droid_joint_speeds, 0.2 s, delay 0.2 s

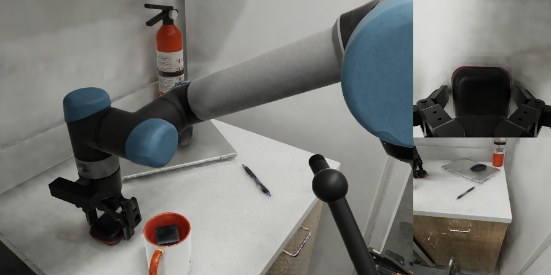R joints -169 -55 84 -119 -90 -93, 650 261 16, 0 0 -100, 97 24 0, 85. Camera 165 543 549, 54 -67 -51, -78 -63 0

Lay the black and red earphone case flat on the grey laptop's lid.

[0.00, 0.01, 0.00, -0.01, 0.00, -0.01, 0.62]
